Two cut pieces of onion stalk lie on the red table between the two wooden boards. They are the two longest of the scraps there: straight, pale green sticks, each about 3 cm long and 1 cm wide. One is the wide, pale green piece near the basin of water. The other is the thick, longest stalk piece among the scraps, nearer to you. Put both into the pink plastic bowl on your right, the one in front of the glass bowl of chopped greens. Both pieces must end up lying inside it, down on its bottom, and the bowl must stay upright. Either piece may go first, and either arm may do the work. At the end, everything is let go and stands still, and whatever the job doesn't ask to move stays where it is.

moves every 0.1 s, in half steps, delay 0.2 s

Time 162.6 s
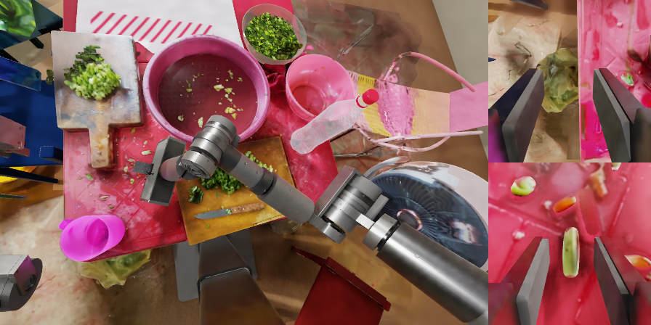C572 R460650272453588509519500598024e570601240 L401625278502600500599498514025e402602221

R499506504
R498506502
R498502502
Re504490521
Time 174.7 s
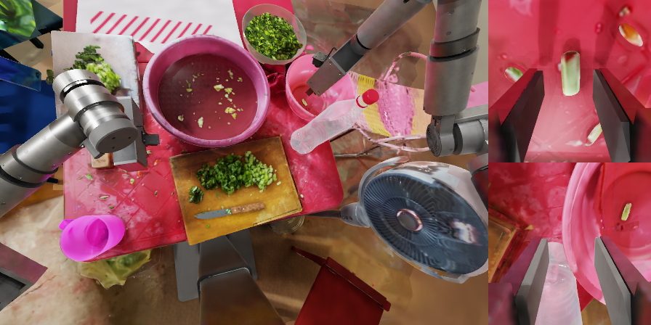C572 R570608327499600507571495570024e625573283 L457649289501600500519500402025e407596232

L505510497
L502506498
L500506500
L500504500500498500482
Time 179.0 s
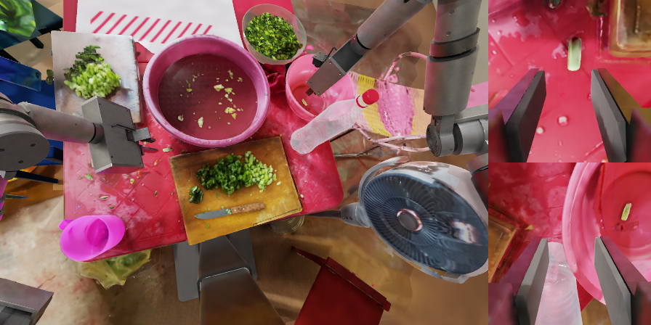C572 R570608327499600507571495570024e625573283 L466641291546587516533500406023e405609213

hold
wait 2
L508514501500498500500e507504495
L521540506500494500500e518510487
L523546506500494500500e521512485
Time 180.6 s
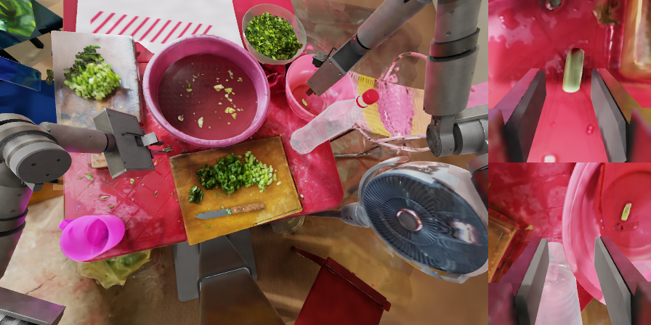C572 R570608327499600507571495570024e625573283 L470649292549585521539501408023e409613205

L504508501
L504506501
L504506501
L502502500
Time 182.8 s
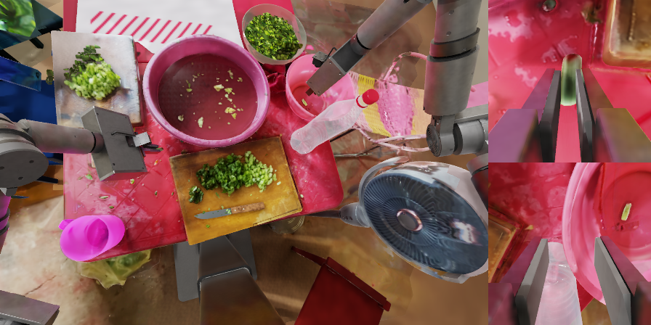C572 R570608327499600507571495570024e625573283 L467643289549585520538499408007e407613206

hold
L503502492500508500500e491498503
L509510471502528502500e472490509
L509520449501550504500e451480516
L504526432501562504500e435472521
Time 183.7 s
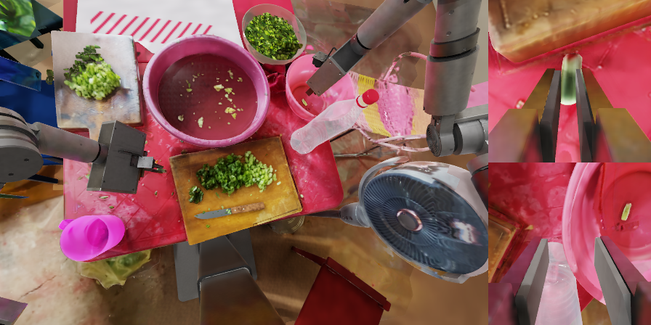C572 R570608327499600507571495570024e625573283 L469647273553585495490501401007e394607210

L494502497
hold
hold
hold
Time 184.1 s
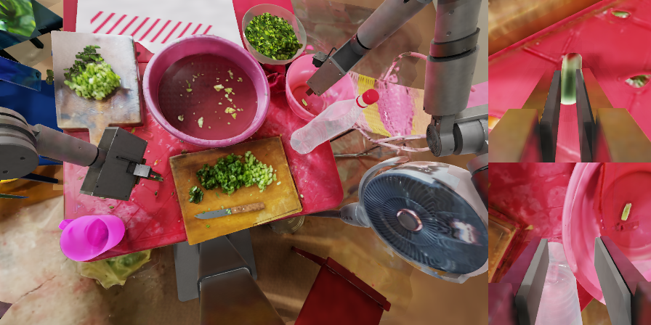C572 R570608327499600507571495570024e625573283 L468649270553584490481500402007e390605211

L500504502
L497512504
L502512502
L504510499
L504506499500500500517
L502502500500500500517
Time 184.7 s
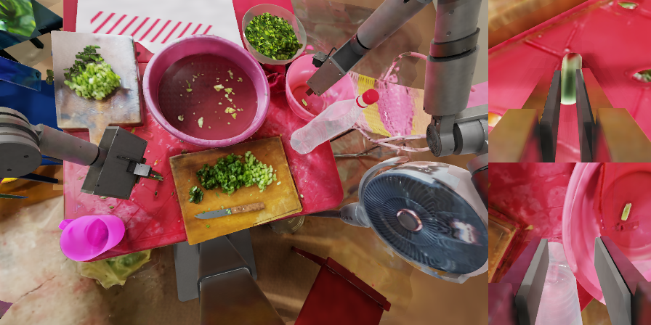C572 R570608327499600507571495570024e625573283 L467650270553584490481500402007e390605211

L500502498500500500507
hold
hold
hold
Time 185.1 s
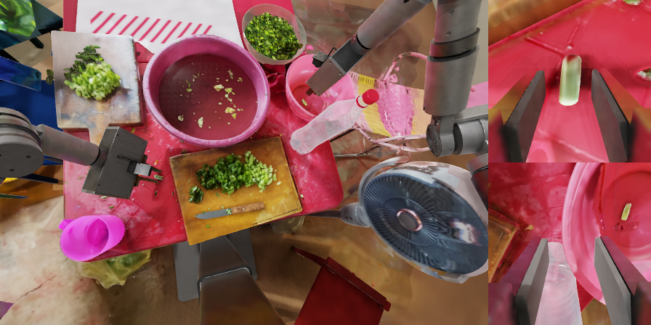C572 R570608327499600507571495570024e625573283 L467651271552585490481500402024e390605211

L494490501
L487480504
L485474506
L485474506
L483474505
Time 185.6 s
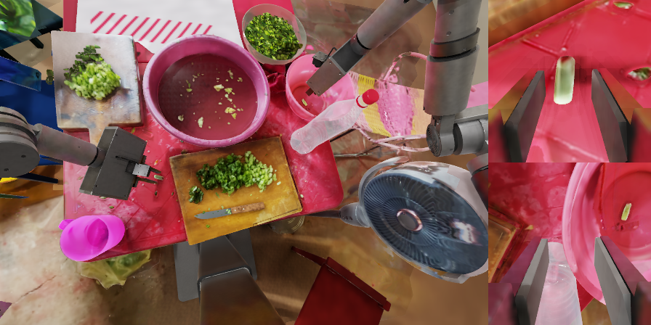C572 R570608327499600507571495570024e625573283 L466649270553584489481500402024e389605211

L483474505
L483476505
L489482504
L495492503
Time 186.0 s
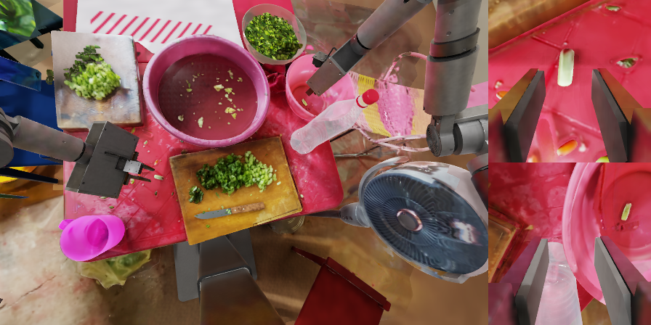C572 R570608327499600507571495570024e625573283 L463644271553584489481500402024e387603212

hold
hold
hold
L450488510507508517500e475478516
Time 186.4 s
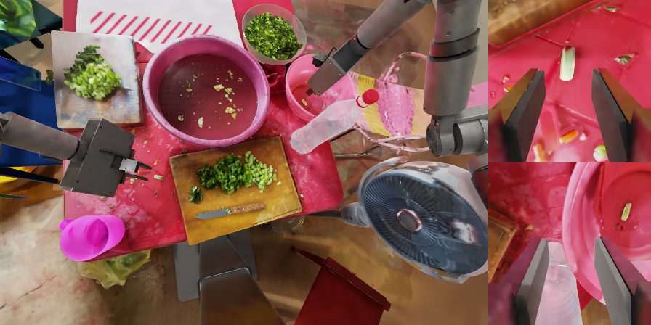C572 R570608327499600507571495570024e625573283 L462642271553584490481500402024e385601214

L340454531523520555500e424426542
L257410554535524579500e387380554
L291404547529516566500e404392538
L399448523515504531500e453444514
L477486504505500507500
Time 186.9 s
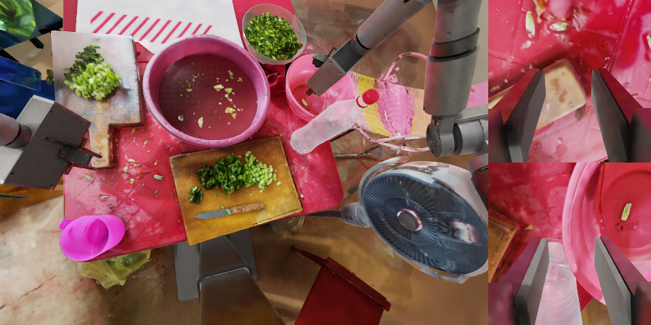C572 R570608327499600507571495570024e625573283 L429631278516599500468505405024e373588220

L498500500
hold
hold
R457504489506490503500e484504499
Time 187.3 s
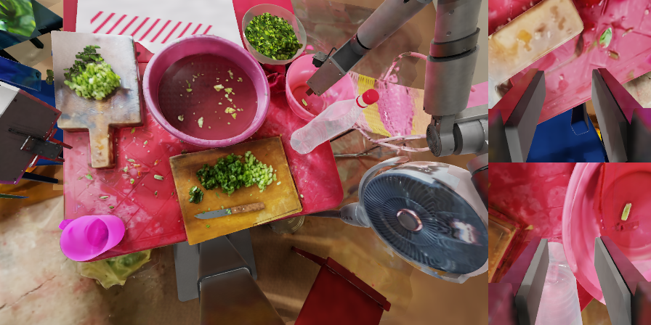C572 R570608327499600507571495570024e624573283 L421626279508600504466507406024e368582222

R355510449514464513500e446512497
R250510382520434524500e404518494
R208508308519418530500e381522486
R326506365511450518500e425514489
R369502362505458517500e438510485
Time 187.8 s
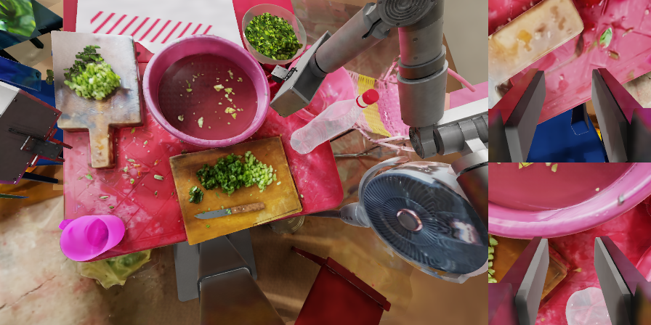C572 R535609311483597516546494588024e614575283 L422626279508600504466507406024e368582222

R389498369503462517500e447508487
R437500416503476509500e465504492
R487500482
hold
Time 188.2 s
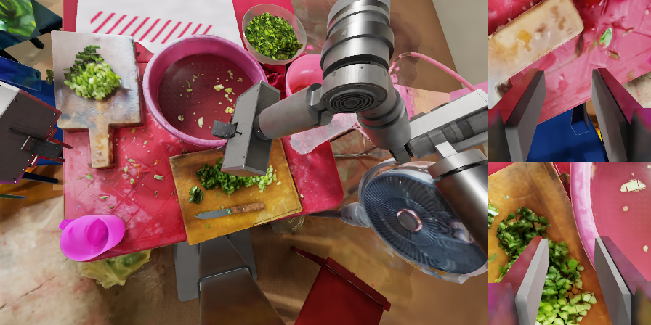C572 R507609284467594512518493598024e601578280 L422626279508600504466507406024e368582222

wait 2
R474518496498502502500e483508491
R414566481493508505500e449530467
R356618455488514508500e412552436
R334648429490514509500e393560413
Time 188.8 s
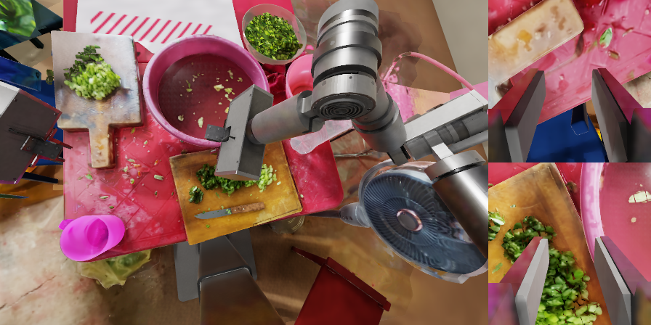C572 R502612283465593512520494598024e597580278 L422626279508600504466507406024e368582222

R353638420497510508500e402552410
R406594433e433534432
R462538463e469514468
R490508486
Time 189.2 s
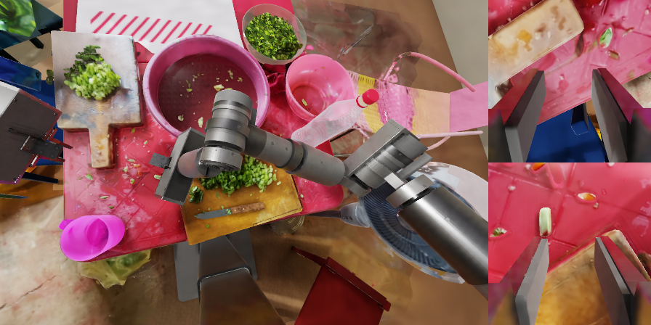C572 R473638273461591513529499596024e581589264 L422626279508600504466507406024e368582222

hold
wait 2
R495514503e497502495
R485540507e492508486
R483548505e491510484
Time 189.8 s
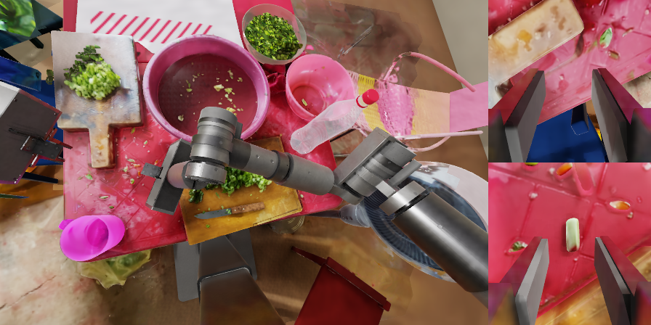C572 R469642270461591512529500596024e577591260 L422626279508600504466507406024e368582222

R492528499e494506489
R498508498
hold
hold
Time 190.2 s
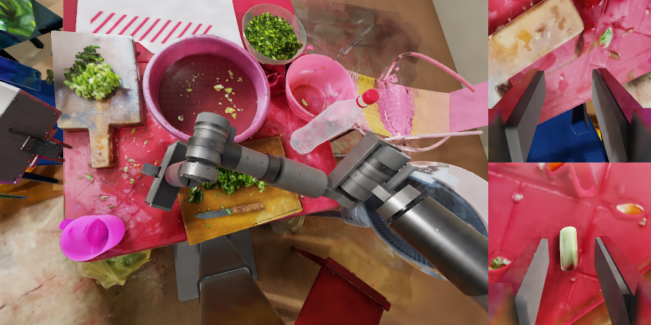C572 R467648271461591512530500596024e576592258 L422626279508600504466507406024e368582222

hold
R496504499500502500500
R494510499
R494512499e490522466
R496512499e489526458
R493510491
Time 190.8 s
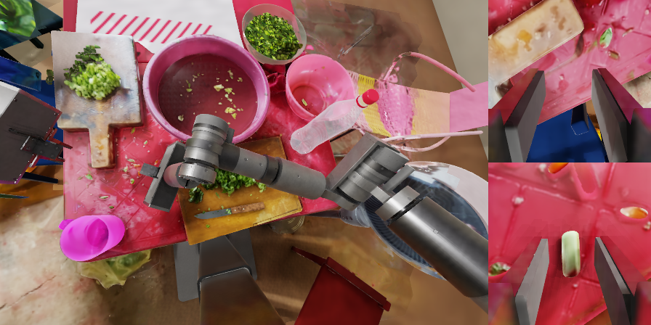C572 R467649272461591513530499595024e575593257 L422626279508600504466507406024e368582222

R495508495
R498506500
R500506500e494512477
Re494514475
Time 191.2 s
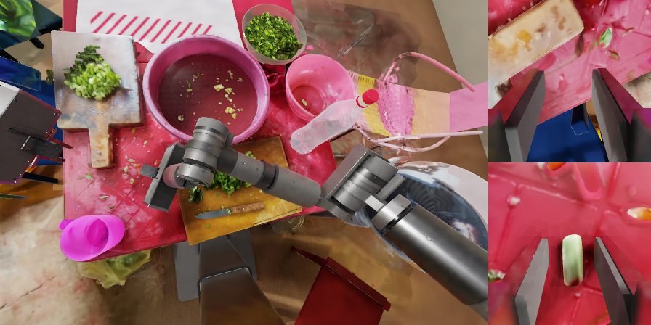C572 R466651271461591512530500595024e574596252 L422626279508600504466507406024e368582222

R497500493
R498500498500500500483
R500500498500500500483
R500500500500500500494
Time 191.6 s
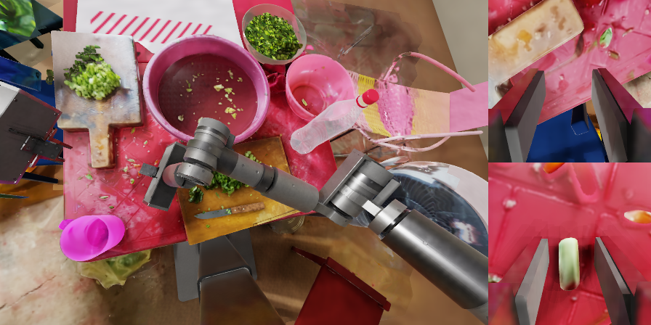C572 R465651272461591513530500595018e573597249 L422626279508600504466507406024e368582222

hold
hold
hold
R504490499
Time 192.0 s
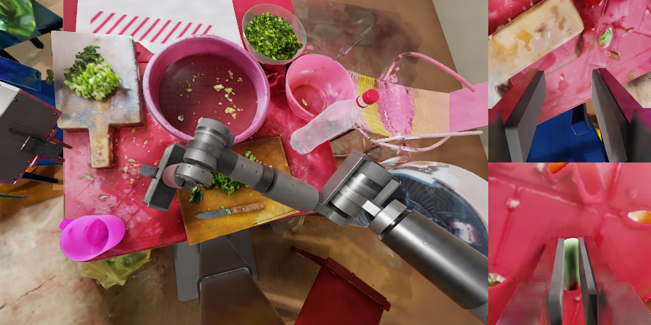C572 R465651271461591513530500595007e573597249 L422626279508600504466507406024e368582222

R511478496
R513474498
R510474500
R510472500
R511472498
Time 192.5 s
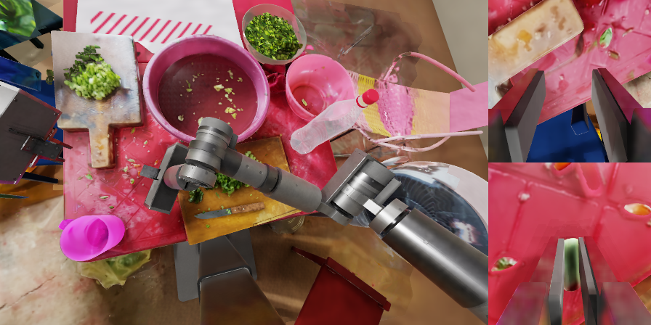C572 R467648270461591512529500596007e574597250 L422626279508600504466507406024e368582222

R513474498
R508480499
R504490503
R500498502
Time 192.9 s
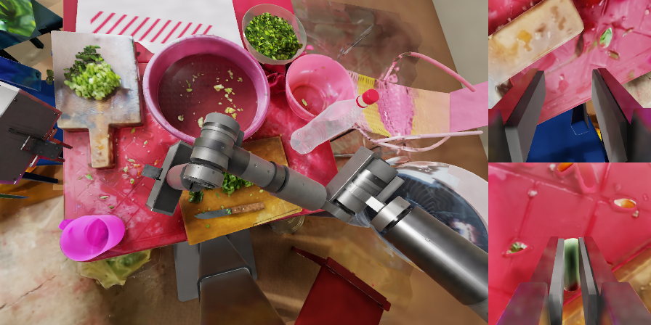C572 R469643269461591512529500596007e575597251 L422626279508600504466507406024e368582222

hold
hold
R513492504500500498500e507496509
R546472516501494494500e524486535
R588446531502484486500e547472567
